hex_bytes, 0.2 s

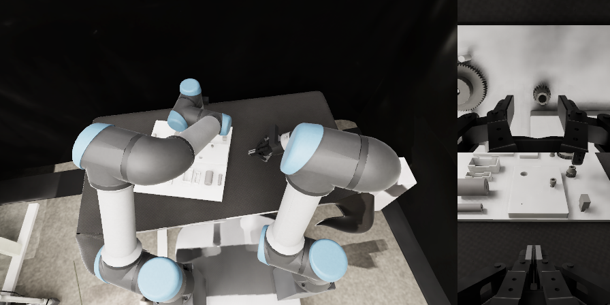R 84 1015 608, -78 62 10, 12 0 99, 1. L -158 1025 727, 0 100 1, 99 0 -13, 45. Camera 1085, -2 86 51, 100 2 0

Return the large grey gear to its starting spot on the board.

800800800800800800FFF800800800800800800778
